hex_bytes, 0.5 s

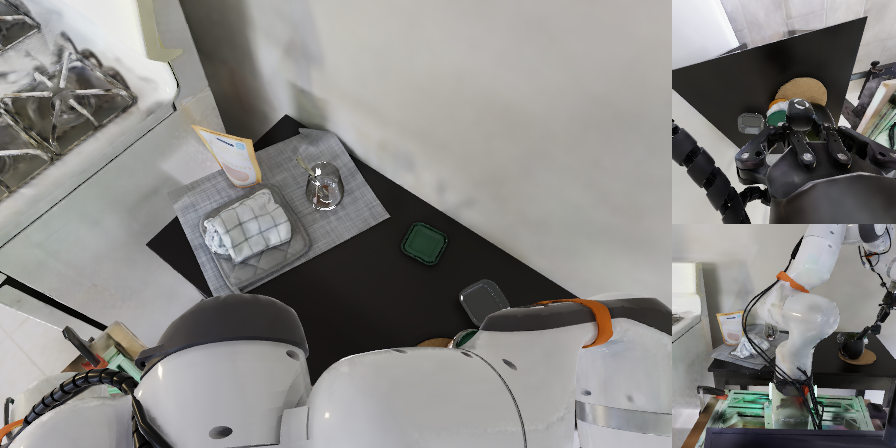R 297 754 76, -29 93 21, -78 -10 -62, 36. Camera 912, 0 89 46, 100 1 0

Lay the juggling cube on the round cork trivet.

8BF956A527F77F97E4FEE
